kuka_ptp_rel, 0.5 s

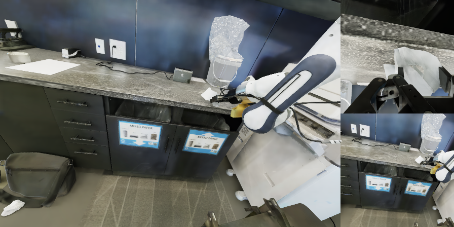R joints -15 33 -4 -128 -36 217 15, 678 -86 42, 78 10 -62, -13 99 0, 52. Camera 123 342 304, 81 -26 -53, -19 -96 18

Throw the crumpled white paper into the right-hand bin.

PTP_REL {A1 -3.01, A2 -6.43, A3 1.79, A4 -0.41, A5 -8.17, A6 -6.31, A7 6.53}
GRIP(12.3)
